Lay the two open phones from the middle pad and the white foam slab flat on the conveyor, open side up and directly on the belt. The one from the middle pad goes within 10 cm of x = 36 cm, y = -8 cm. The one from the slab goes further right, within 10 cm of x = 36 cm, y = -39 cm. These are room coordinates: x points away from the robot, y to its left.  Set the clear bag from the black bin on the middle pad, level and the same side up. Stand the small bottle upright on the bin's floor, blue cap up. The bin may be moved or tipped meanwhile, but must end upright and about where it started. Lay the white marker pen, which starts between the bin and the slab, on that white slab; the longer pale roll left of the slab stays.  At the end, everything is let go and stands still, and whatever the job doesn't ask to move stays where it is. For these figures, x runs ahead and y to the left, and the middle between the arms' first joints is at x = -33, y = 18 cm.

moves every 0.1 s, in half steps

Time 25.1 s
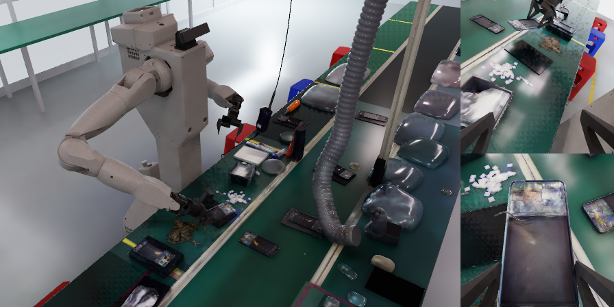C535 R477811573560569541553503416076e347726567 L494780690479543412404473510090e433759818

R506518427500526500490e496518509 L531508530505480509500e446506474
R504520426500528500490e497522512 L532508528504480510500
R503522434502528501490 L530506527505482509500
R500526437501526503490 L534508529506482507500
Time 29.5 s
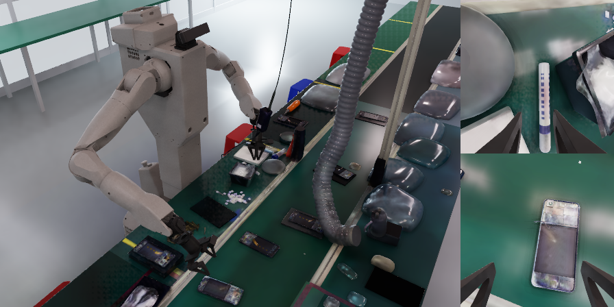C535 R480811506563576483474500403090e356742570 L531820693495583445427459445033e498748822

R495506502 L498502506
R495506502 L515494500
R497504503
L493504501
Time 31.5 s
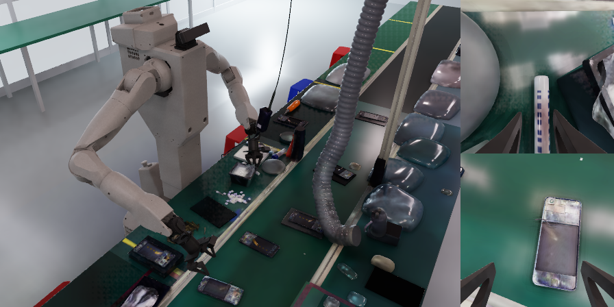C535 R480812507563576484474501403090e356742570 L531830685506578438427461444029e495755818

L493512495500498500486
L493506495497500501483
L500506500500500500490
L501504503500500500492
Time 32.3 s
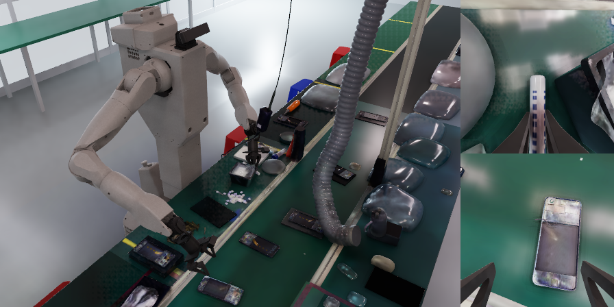C535 R480812507563576484474501403090e356742570 L531830685506577437428460444016e495755818

L514456534
L509454541
L503466546
L497472544
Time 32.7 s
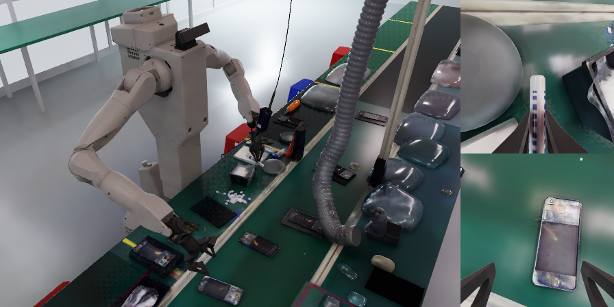C535 R480812507563576484474501403090e356742570 L536822692507578437428461443016e498745824

L492484525
L489494511
L490498498
L491496496
L491496496
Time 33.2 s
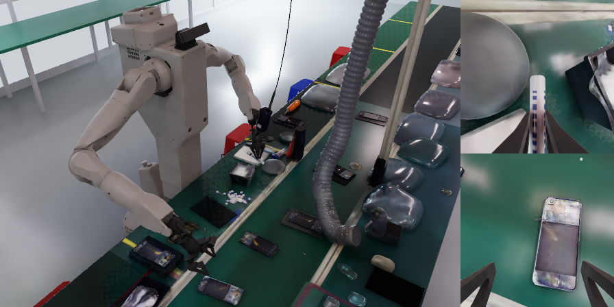C535 R480812507563576484474501403090e356742570 L536820695507578438427461443016e500741826

L491496496
L493498497
L496498498
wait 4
R505498526496490500500 L499504523503502499490
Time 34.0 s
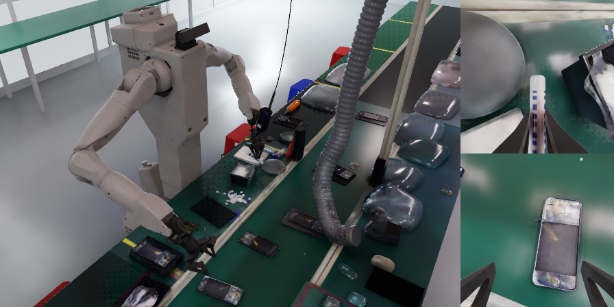C535 R480812507563576484475500403090e355741570 L535820695506578437428460444016e500739827

R510494549493480501500 L496508546505504498490
R511490567491474501500 L493516569510512491490
R510494571491476501500 L496516574512518487490
R509496573492476503500 L492516566513524484490
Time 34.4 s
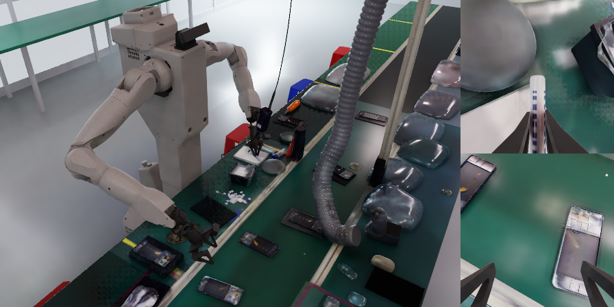C535 R483809520565575490490495401090e353737570 L534822706505580440421467449016e504728831

R511496574492474503500 L493514560513528479490
R513492573491474501500 L493514543509524482490
R513490568491476501500 L493516532510518487490
R512492572491476501500 L498520516505508493490
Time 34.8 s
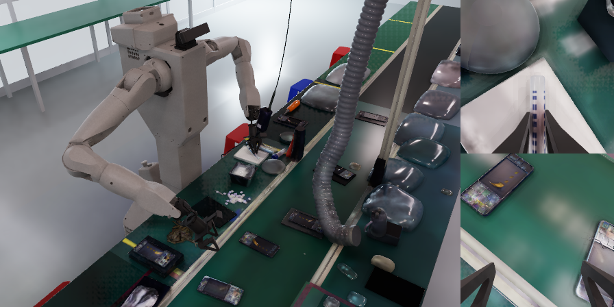C535 R486807534565576496508489401090e351734569 L532824713506583444411479460016e509718831

R511494574491474501500 L501520507
R512492572491474501500 L504512502501500498518
R512492570491476501500e499502502 L509504499501500498518
R517488570491476501500e501506503 L509500499499500497514
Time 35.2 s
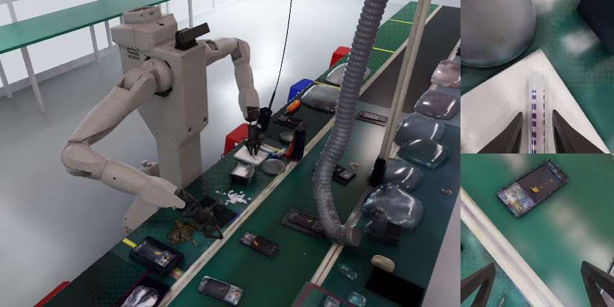C535 R487806548564576503525483405090e350733568 L531827714505583445411479460031e509719831

R518488572491474501500 L509498499
R516488571492474499500 L511474505501500498500
R516488571492476499500 L515446511503502497500
R518484568492476499500 L536450508509510495500
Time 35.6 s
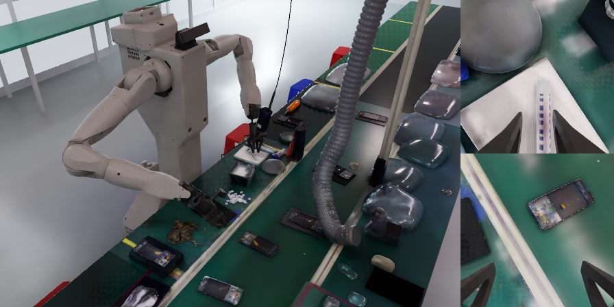C535 R489805563563577510541478412090e351733568 L534821714506583445410480461032e513714831

R519484570492474499500 L549464503513516495500e540460486
R521484569492476499500 L568480493514514493500
R521486569492476499500 L573488485511510489500
R516488541494486500500 L556494484505506493500
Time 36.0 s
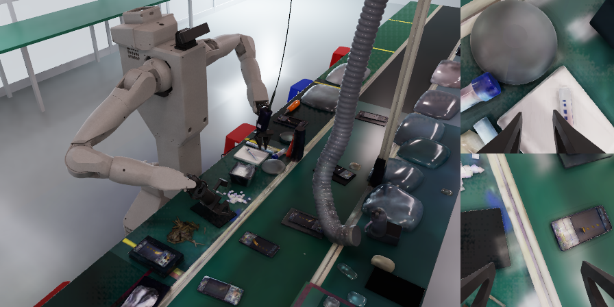C535 R492803577560578516555474421090e353735568 L544817713504588452406487468032e516714829

R516488541496486500500 L554492483507510492500
R514490555493480501500 L566492486515518491500
R519488570493478501500 L575486485519524486500
R523484576494478500500e526534506 L579480483522530483500e527540466
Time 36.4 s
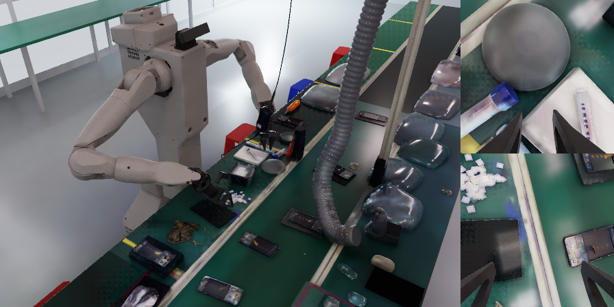C535 R493802587556580520566472430090e356738568 L551818712503591459403493477032e515721827

R524484573494478500500 L573476487525536480500e536526465
R522488572495480502500 L566476492530542480500e541518463
R522488574495480502500 L558474496533548477500e543512464
R524484568493482501500 L553470498534550475500e545506464
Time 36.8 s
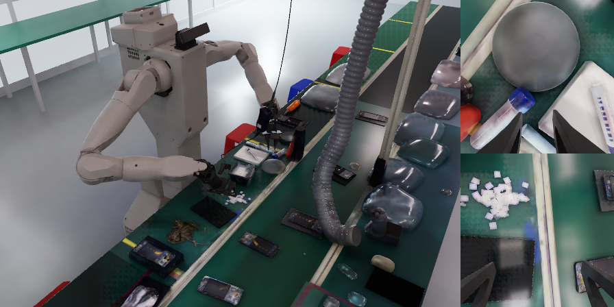C535 R496801602550583524576472441090e362744569 L555816712502595468400500493032e519723824

R524484568494484504476 L547468502537554474500e545502464
R525484571496484505476 L542466504537556472500e544500466
R527484572496484505488 L536468506540556471500e542500465
R526484569496484505500 L534468506540556471500e540500467
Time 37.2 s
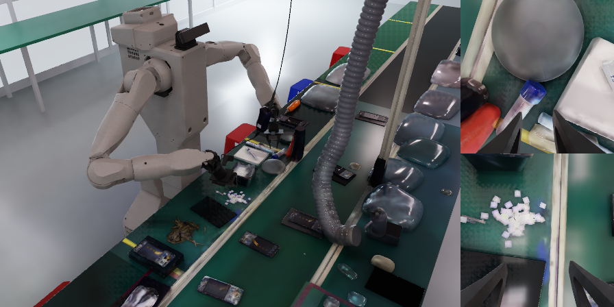C535 R498800616542586527583475451065e371750569 L558815714505598482402508515032e523724820

R526486569496486505500 L530472506540554471517e538506466
R526486569496488505500 L524474504539554473517e536510465
R527486572497490507500 L523482503539552473510e532516464
R526486573496490509500e575538518 L522488500539550473500e530520463
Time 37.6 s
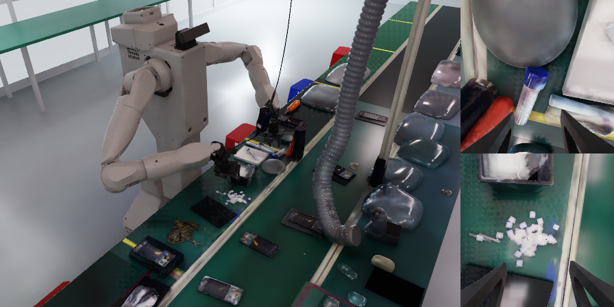C535 R501800629533590528589480458066e383756571 L560815717514599499410513542048e527725816

R529484572496490509500e580538522 L519500497537544474500e525528460
R527488576498492510500 L516508493533538477500e520534461
R525492575498492510500 L512516492528534479500
R528490568496494509500 L508522490524526484500
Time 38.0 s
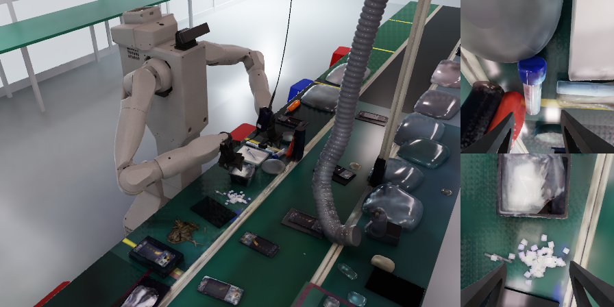C535 R503799644523593528592488463066e398762575 L561818718529594517425512566048e530730811

R528488568495494511500 L506512492512514492500
R528488570497492512500e581542550 L508500490
R529488570498492510500e568566582 L509494495e491512501
R524496579500494511500 L507496499e490512503
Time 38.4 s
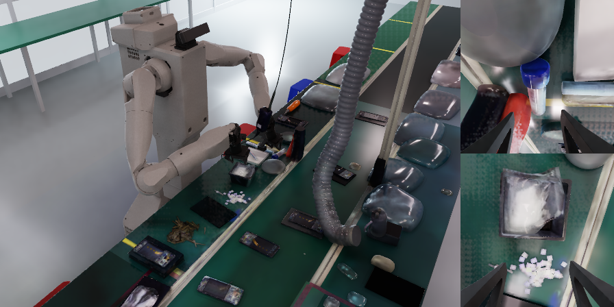C535 R508797655515596525594494467066e412768582 L563817716534593518428513569048e530733809

R505508567502494512500e537548567 L496506505
R508518549501496507500 L482514506
R508530529
R510534517498500506500 L511492494
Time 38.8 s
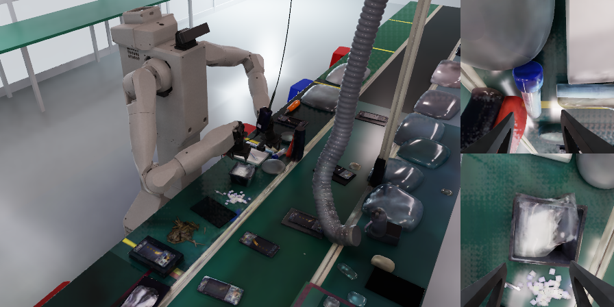C535 R509801664509596527595500470066e417775592 L561819717532593518428511569048e529734809

R505518515 L505496498e488516502
R503518508 Le486518503
R501518503 L492508503
R499522502 L489510506
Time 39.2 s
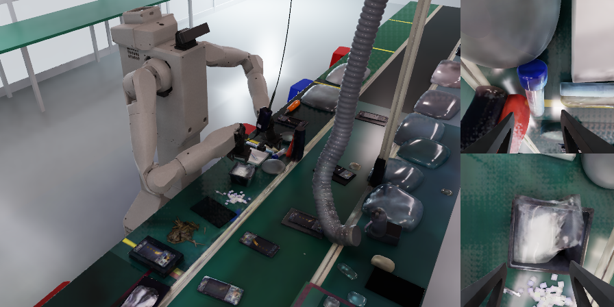C535 R509804666507596527595501470066e418776594 L561819717532593518429511569048e528735809

R499522502
R500518500 L510492497
R500518500 L504496500
R502518501 Le488514502
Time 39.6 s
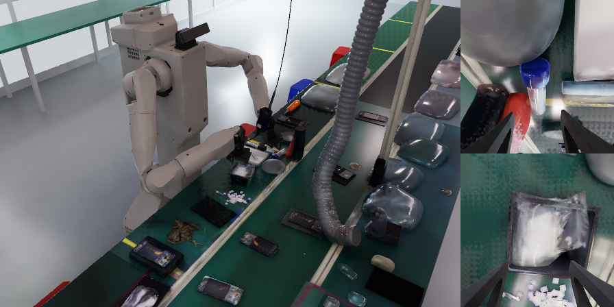C535 R509808665507596526595501469066e416777595 L562818717533593518428512569048e528736809

R499516502 Le487516501
R501508503 L494506500
L493504501
L505496498
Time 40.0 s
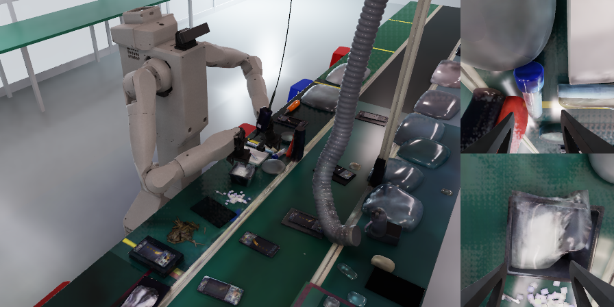C535 R509809666507596527595502469066e415778595 L561819717532593518429511569048e526737810

L507494499
hold
hold
hold
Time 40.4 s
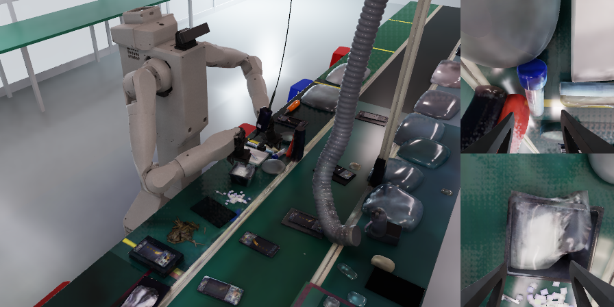C535 R509809666507596527595502470066e416778596 L561819717532593518428511569048e526738809

hold
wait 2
R499524497493500501500 L509518499503496503500
R500550496486500503500 L515538500507492505500
R496558498485500505500 L517544496505494504500
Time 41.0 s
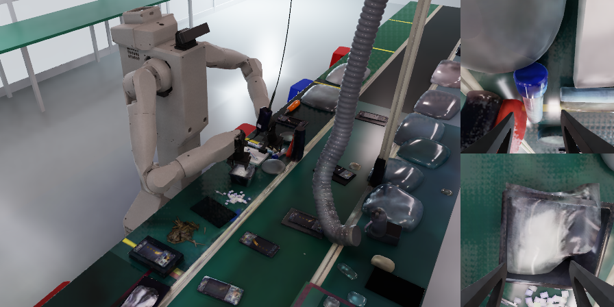C535 R508816665505598521595501470066e416778596 L563823718529593522426507567048e526741807

R497550501488500504500 L512536492501496503500
R497538501491500501500 L507528494
R493536501 L505526493e485530489
R493536501e481518525 L502526494e482530491
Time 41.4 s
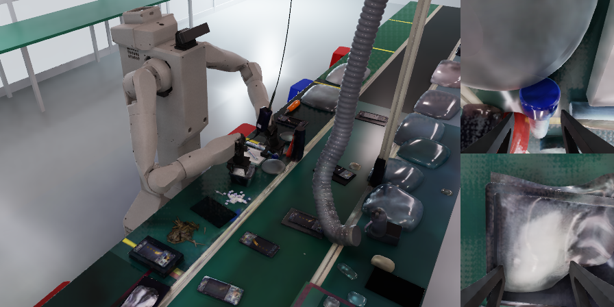C535 R509823665506599515595499470066e416779598 L565828716529593522425508566048e525745805

R496538500e479522530 L493532497
R493526506500502504462 L489522500501500503466
R493514506500500504462 L496508500501500503466
R495506502499500502475 L502500501500500500479
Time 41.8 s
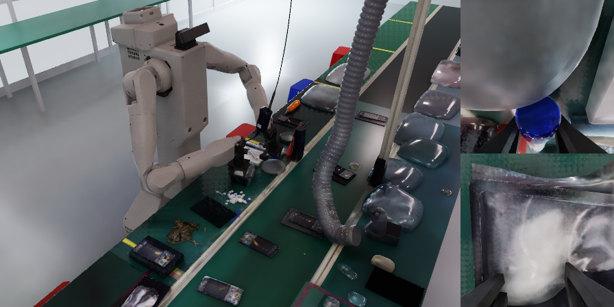C535 R509826665505599516595500469053e414781601 L563832716528593523426506566034e523748804

R494506500499500502475 L504500500500500500481
R493506501499500502475 L504500500500498500481
R495506502 L504498500500498500481
R495482502504500500490 L501480503
R495458502510500497490 L498460506497500501490
R497432501514500497490 L490440520491500507490
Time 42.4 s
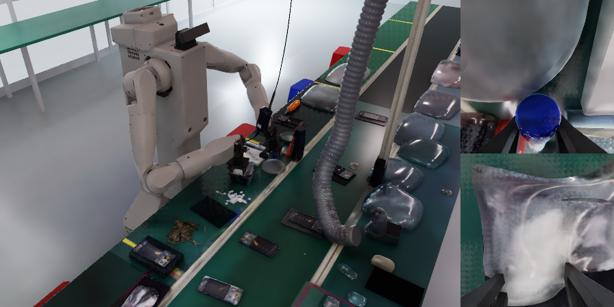C535 R508822667505598519595501470053e414781601 L562828716526594521425506566034e524746806

R503418499516500493490 L483430530487502510490
R504424495514500493490e495496491 L481444542490502509490e486438559
R503430497511500494490 L477460540492502510490e485444552
R502458501508500497490 L474484526496502509490
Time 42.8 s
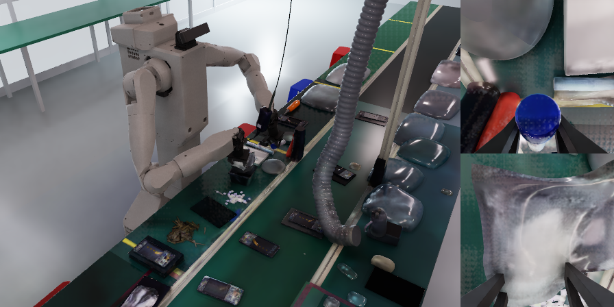C535 R509809666509596528595500470053e413780599 L560816721520597512425507565034e523735814

R499482502 L482496517
R501492498 L496500505
R501494498
R501494498
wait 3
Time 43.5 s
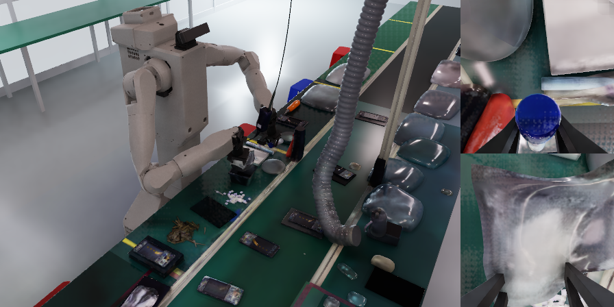C535 R508808667509595529595500470053e413780598 L558816723518597514425505566034e522733816

hold
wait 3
R489500478497500501490 L490492494491494507490
R477500456495500502490 L479482489481490516490
R469502438493498501490 L468478493478488521490
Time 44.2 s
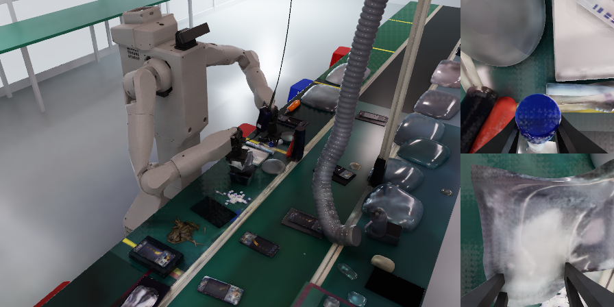C535 R506807662508596527596500470053e410779595 L557813719512599504421507561034e522731817

R467504432493498501490 L462482504482488523490
R466504436493500501490 L459482500481488525490
R464504440493500501490e459468453 L460480497481488525490
R464506440495498502490e460464451 L458480498483486525490
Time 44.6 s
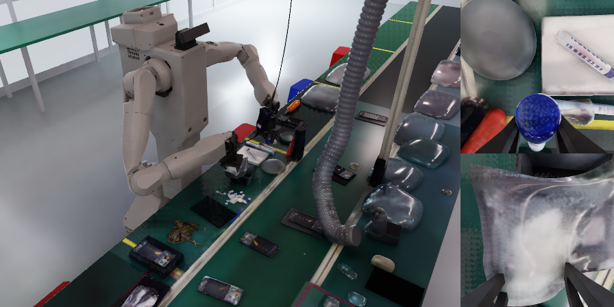C535 R499808650506597524596501471053e402774588 L551808716496599488415502553034e521724822

R467504432493498501490 L456480497483486525490
R470504431493500501490 L450480497483488525490
R468504435493500501490 L448480496485488526490e490464520
R466510436493498501490 L445480497486486529490e491466518
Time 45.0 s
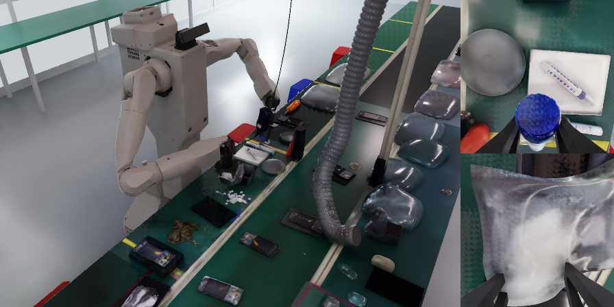C535 R493808637506598520596500472053e394767580 L543802713482595474411495545033e520717825

R462514439 L446482495486486529490
R477510462e471472475 L452490500490490524490
R477512462497500501490e474470474 L456490501492492520490
R486506475 L468492500494494515490
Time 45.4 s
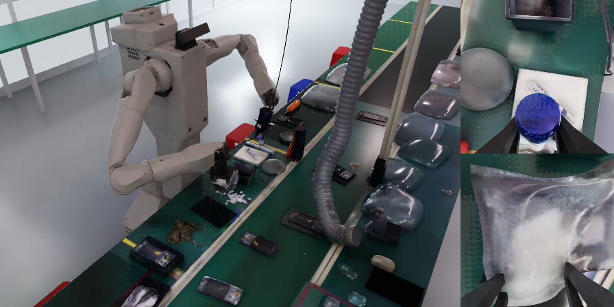C535 R487810629504598519596502473053e386762576 L537798711471589464409486539033e520711827

R484506461496500500490 L465492501496494516490
R489504474 L466494499496494516490
R483510463 L451488497493492521490e482504512
R472518452497500501490 L441480491490488529490e450544523
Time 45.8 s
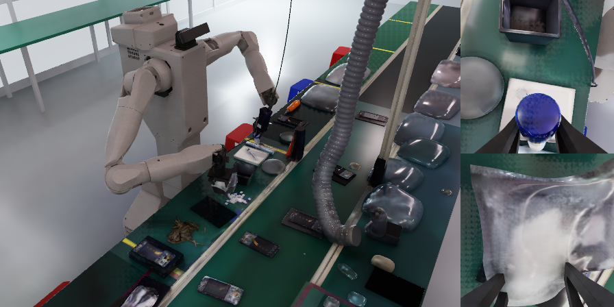C535 R485810623505598518596500474053e383759574 L532795710465584459409480536033e519709828

R464526440 L425474487487482536490e428570529
R462532439 L412476488488480540490e415578528
R466534441 L414480488489480539490
R464536444 L427478483487482531490
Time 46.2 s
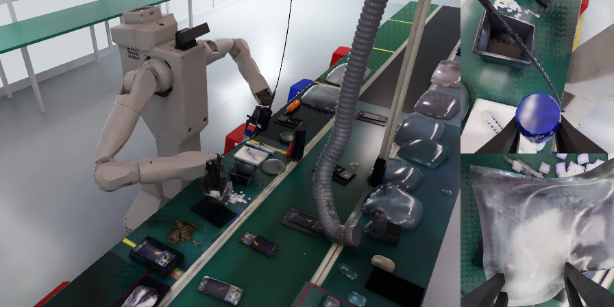C535 R479816612505598517596500474053e374754572 L519790707453571447412462527033e505721832

R464536444 L437476479488480525490
R464536444 L440478478488476523490e400570511
R471532454 L439482475487470516490e377578510
R478528465 L441484469487464512490e360578505
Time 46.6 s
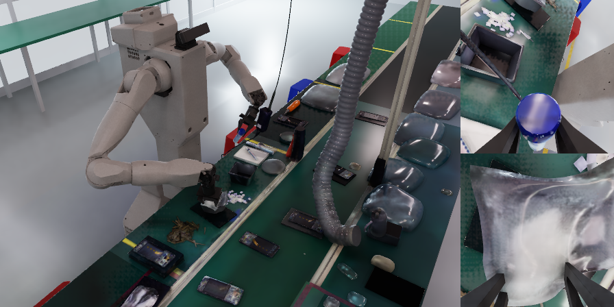C535 R474822602504599516596501473053e368750571 L510786703455562435413454517033e490732834

R488524482 L445486466487460505490e350572501
R493524491 L445488466488458504490e342566496
R499516497500500500525 L455494467489456495490e339558488
R499508502500500500525 L464498468491456490490e339552481
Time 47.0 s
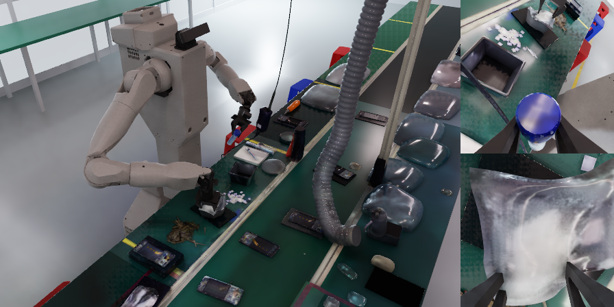C535 R472824599504599516596501473064e366749571 L504785698471558424410456501033e469741834

R501502503498500499521 L472502469493456484490e345544477
L475504470494456482490e350536471
L481506473496458479490e362528467
L487506473496460479490e376522466
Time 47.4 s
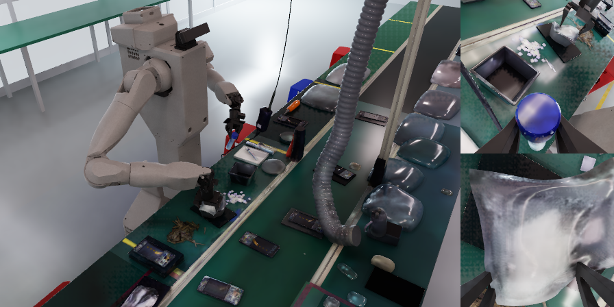C535 R472824599504599516596501473076e366749570 L502787693499559419407469478033e446747830

R500482500 L490506477498464480490e393518465
R500462500 L493506480499470482490
R495438496 L497506481501474481490
R493426484 L498508484501476483490
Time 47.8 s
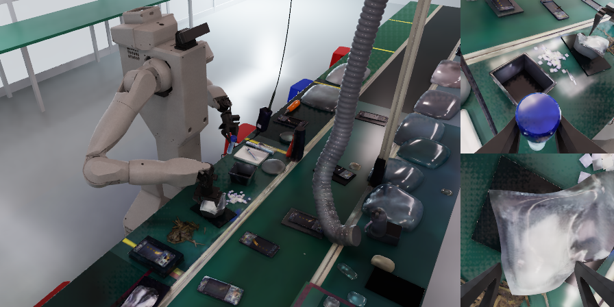C535 R472817601504599517596501473077e365747569 L502790690525558422411484458033e430750824

R498442480 L496502488498484488490
R492456477 L497504490499486491490
R487462479 L501506492500484489490
R486462481 L499506491499486491490
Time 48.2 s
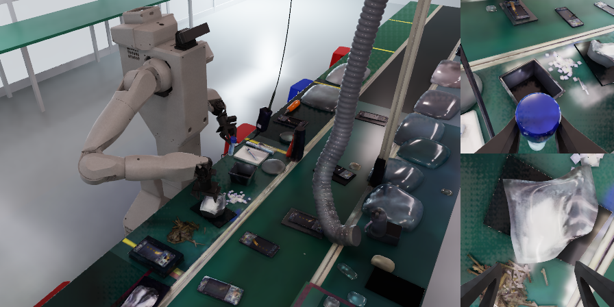C535 R470808598504599516596500473077e363741566 L502790687539554425414491449033e423751820

R489468480 L497504492499488493490e490502494
R493480486 L499504497500492496490e507498505
R493482491 L497506497502496496490
R493482491 L498506495502494494490
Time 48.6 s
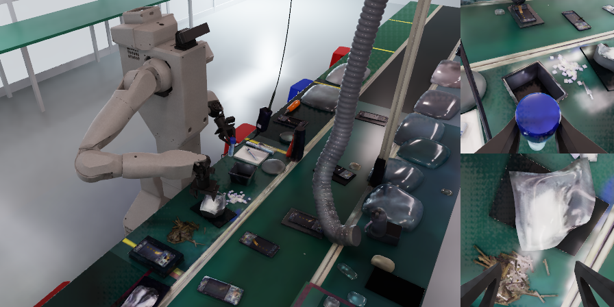C535 R469805596504599516596500473077e362737565 L502791687545553428417495444033e421751819

R496482490 L499504493500492494490
R494484489 L501502492498492495490e512504503
R495484491 L502502494500494496490e522504509
R496482490 L500502494500496494490
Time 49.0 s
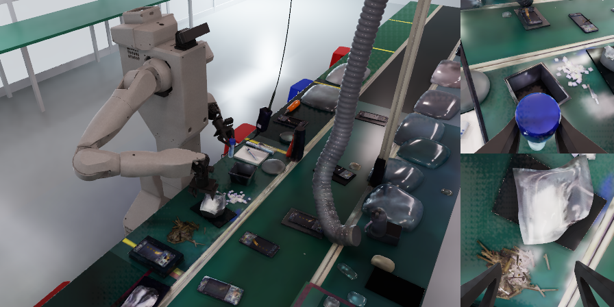C535 R468802594504599516596500473077e361735564 L502791686551551431420498439033e422752819

R496486490 L500502496500496496490
R498490495 L497502497e515502506
R499496497 Le519500508
hold
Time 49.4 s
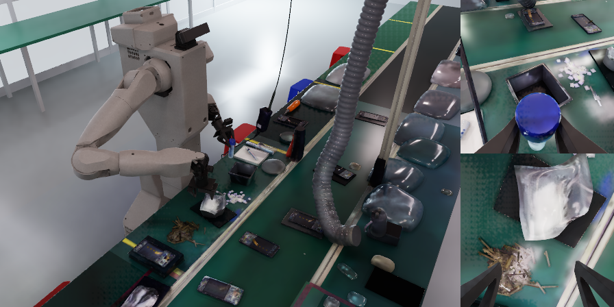C535 R467801593504599516596500473077e360734564 L501792685553551432421499438033e423752819

hold
hold
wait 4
L513500479499500497490
L526498459497500497490
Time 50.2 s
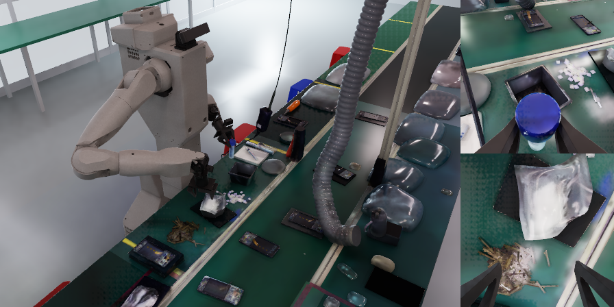C535 R467801593504599516596500473077e360734564 L502792683553550431421499439033e425755818

L538496444495500496490
L543492442493498495490e547566454
L541494441493498495490e551562454
L540496441495500496490
